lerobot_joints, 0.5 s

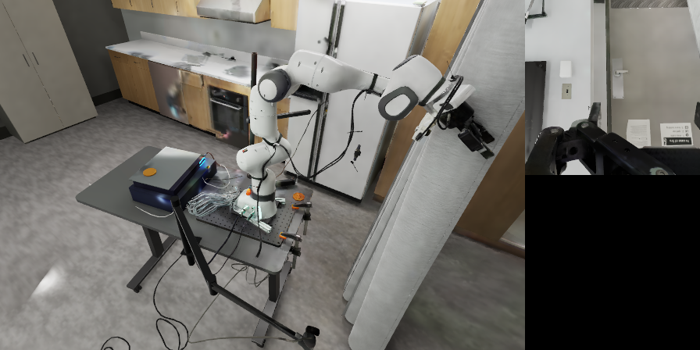R joints -39 -6 30 -106 0 158 5, 96 714 616, 17 82 -55, -98 21 2, 87. Camera 932 363 1027, -73 -29 -61, -37 93 0
{"j1.pos": -38.9, "j2.pos": -6.5, "j3.pos": 29.8, "j4.pos": -105.7, "j5.pos": 0.3, "j6.pos": 157.6, "j7.pos": 5.4, "grip.pos": 99}

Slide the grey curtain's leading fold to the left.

{"j1.pos": -35.6, "j2.pos": -16.4, "j3.pos": 21.6, "j4.pos": -116.3, "j5.pos": 12.3, "j6.pos": 152.3, "j7.pos": -6.9, "grip.pos": 99}
